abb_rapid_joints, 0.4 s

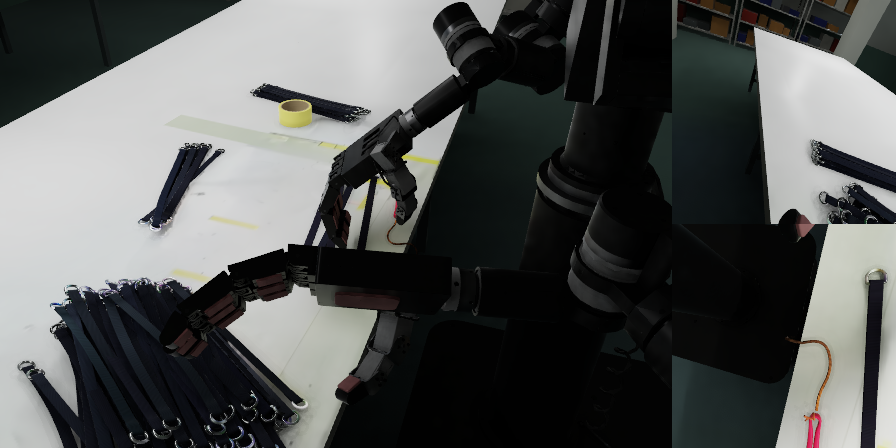R joints 124 -100 -141 -83 -12 75 42, 322 -18 101, 1 77 -64, 43 -58 -69, 104, tips -35 86 167, 34 195 215, 30 222 191, 29 242 160. L joints 95 61 138 119 76 -68 147, 282 479 209, 57 -2 -82, -53 -77 -35, 122, tips -34 -91 164, 69 -223 214, 65 -250 188, 62 -267 155. Camera 134 862 704, 26 -78 -57, -95 -32 0
T_ROB_R: MoveAbsJ [123.6,-100.5,-141.3,-82.6,-11.6,74.8,42.5], vmax, fine, tool0;
T_ROB_R: g_MoveTo 104.3;
T_ROB_R: Set_thumb [-34.7,85.5,166.6];
T_ROB_R: Set_index [34.0,195.3,214.9];
T_ROB_R: Set_middle [30.1,221.6,190.5];
T_ROB_R: Set_ring [29.4,241.6,160.4];
T_ROB_L: MoveAbsJ [94.6,61.3,138.1,119.4,76.5,-68.3,147.2], vmax, fine, tool0;
T_ROB_L: g_MoveTo 122.0;
T_ROB_L: Set_thumb [-34.3,-91.1,164.1];
T_ROB_L: Set_index [68.9,-223.0,214.2];
T_ROB_L: Set_middle [65.3,-249.8,188.3];
T_ROB_L: Set_ring [61.6,-267.2,155.2];

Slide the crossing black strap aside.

T_ROB_R: MoveAbsJ [127.0,-102.0,-142.3,-78.4,-9.8,74.0,43.6], vmax, fine, tool0;
T_ROB_R: g_MoveTo 104.4;
T_ROB_R: Set_index [33.4,195.4,215.1];
T_ROB_R: Set_middle [30.0,221.3,190.3];
T_ROB_R: Set_ring [29.3,241.6,160.4];
T_ROB_L: Set_thumb [-34.3,-91.2,164.0];
T_ROB_L: Set_index [68.8,-223.0,214.2];
T_ROB_L: Set_middle [65.1,-249.7,188.3];
T_ROB_L: Set_ring [60.9,-267.0,155.2];
